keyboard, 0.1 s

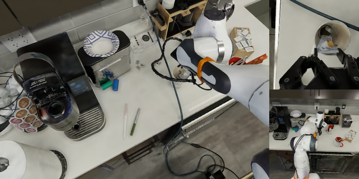R 260 774 478, 0 100 0, -66 0 75, 52. Camera 902, 0 90 43, 100 0 0

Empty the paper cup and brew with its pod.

> x40
